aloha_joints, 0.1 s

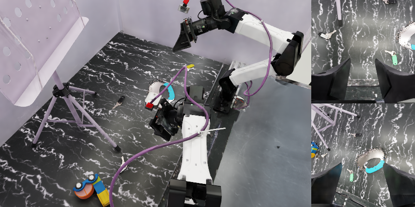R joints -10 49 54 -34 -32 10, 268 -255 264, 82 39 -43, 21 -89 -40, 92. L joints -72 70 59 -55 -48 -69, 178 92 178, 79 -3 -62, 7 -99 13, 56. Camera -4 472 844, 28 -55 -79, -89 -45 0
[-1.262, 1.219, 1.023, -0.957, -0.835, -1.200, 0.61, -0.172, 0.857, 0.937, -0.597, -0.565, 0.183, 1.00]

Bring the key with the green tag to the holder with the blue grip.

[-1.321, 1.422, 1.160, -1.085, -0.843, -1.387, 0.52, -0.172, 0.857, 0.937, -0.597, -0.565, 0.183, 1.00]
